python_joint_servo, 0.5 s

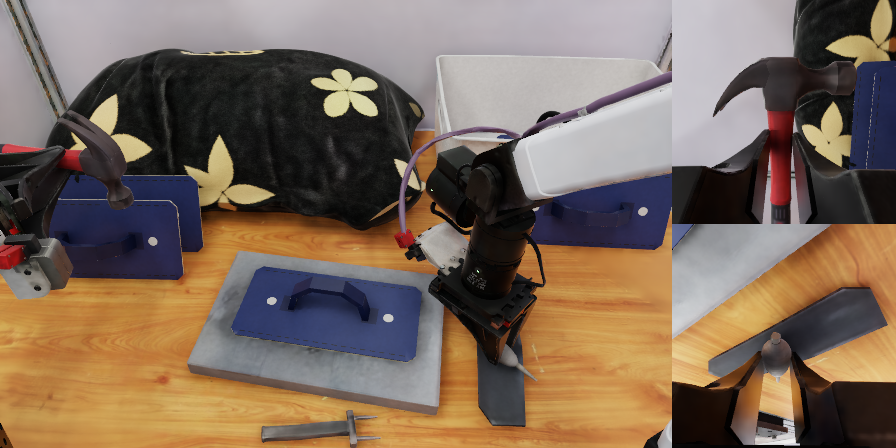R joints 29 96 53 -46 0 -17, 214 -199 21, 0 2 -100, 71 -70 -1, 24. L joints 31 47 14 32 72 90, 283 298 237, 75 -66 -1, -2 -1 -100, 22. Camera -155 -23 549, 75 4 -67, 3 -100 -2
right.servo_j([0.499, 1.683, 0.931, -0.800, -0.002, -0.298])
right.gripper.move(0.024)
left.servo_j([0.541, 0.825, 0.252, 0.551, 1.261, 1.578])
left.gripper.move(0.022)

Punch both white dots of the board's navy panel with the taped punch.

right.servo_j([0.465, 1.559, 0.913, -0.830, -0.061, -0.356])
right.gripper.move(0.000)
left.servo_j([0.476, 0.783, 0.244, 0.521, 1.207, 1.575])
left.gripper.move(0.000)
